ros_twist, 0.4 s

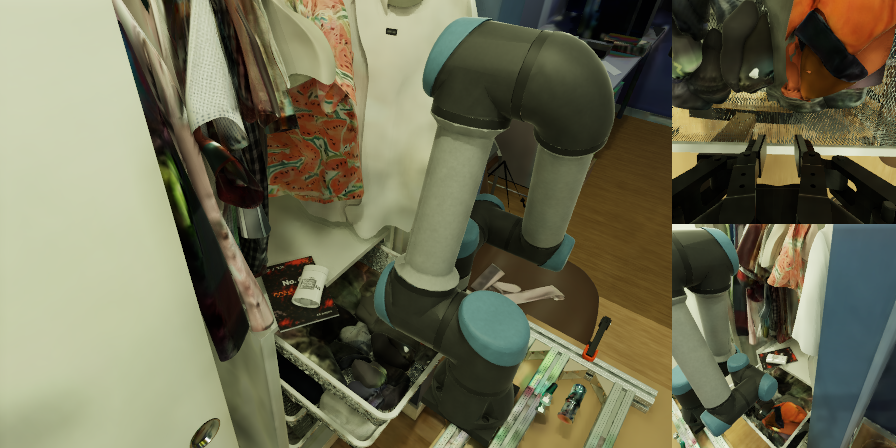R 139 -145 -10, -1 -6 -100, 5 -100 6, 27. Camera -105 535 846, 49 -60 -63, -77 -64 0

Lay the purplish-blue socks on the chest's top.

twist: {linear: {x: 0.093, y: 0.233, z: -0.079}, angular: {x: 0.10, y: 0.13, z: 1.26}}
gripper: {position: 0.085}
